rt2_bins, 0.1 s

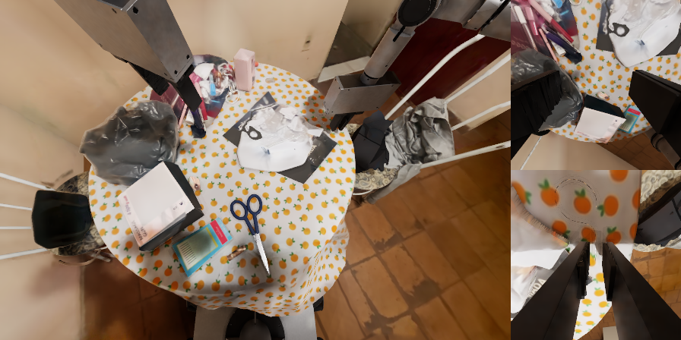R 724 -259 31, 0 0 -100, 13 -99 0, 14. L 635 146 235, 15 -9 -99, -51 -86 0, 71. Base. Head 0 66. Camera 373 0 472, 41 0 -91, 0 -100 0

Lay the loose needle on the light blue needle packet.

0 128 128 126 128 128 128 211 128 128 128 128 128 128 0 128 128 128 128 128
